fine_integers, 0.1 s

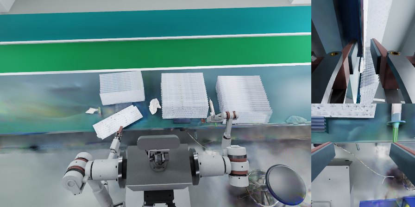R 396 -406 132, 29 1 -96, -1 -100 -2, 78. L 407 278 32, 96 -26 -6, 7 4 100, 21. Camera -160 15 1432, 49 -2 -87, -4 -100 0
39568,-40620,13188,-30934,225,-4523,7818,40677,27751,3247,13336,10843,9416,2051

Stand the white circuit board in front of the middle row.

39565,-40620,13186,-30944,234,-4528,7818,41103,27667,3713,13379,10759,9350,1143
